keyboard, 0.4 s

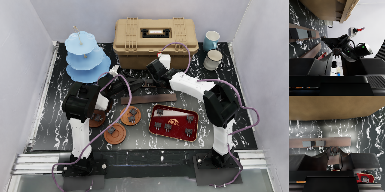R 89 869 581, 6 72 69, 100 -3 -6, 31. L -18 817 542, 86 -3 51, -4 -100 0, 30. Camera 946, 0 87 49, 100 0 0

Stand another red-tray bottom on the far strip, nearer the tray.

R> a1 f25 w1 x11 L> x11
